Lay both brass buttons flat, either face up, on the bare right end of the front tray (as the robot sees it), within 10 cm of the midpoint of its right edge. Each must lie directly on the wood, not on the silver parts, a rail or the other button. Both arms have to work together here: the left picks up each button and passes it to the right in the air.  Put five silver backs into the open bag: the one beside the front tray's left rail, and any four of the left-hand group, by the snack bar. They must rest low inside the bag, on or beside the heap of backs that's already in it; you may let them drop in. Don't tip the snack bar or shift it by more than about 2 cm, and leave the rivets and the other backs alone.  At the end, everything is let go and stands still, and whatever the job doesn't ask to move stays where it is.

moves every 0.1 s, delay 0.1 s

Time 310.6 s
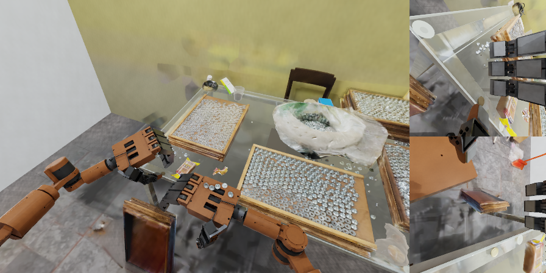C542 R491664319501599484522484404114e581642231 L455660374514598513529483594036e369622280 E500541

R519455522502508499500e508502514
R516473520501507499500e510502513
R511489515501504499500
R509495510500503500500
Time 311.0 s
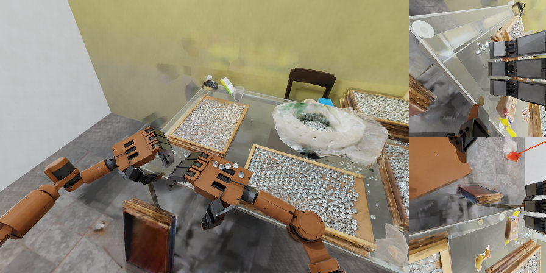C542 R497648326500599485513485402114e583643235 L455660374514598513529483594036e369622280 E500541

R508495510500503500500
R508495511500503500500
R508495511500503500500
R508494511500503500500
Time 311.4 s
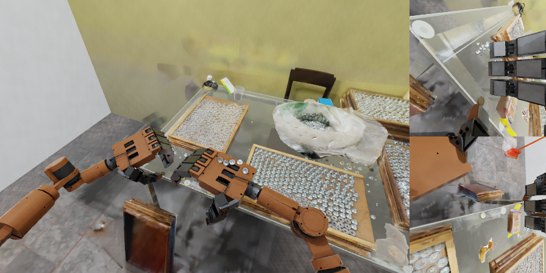C542 R500647330499599485510485402114e583643236 L455660374514598513529483594036e369622280 E500541

R508494510501503500500e507501506
R508495510500503500500e508501506
R509497511500503499500
R508497511500503499500
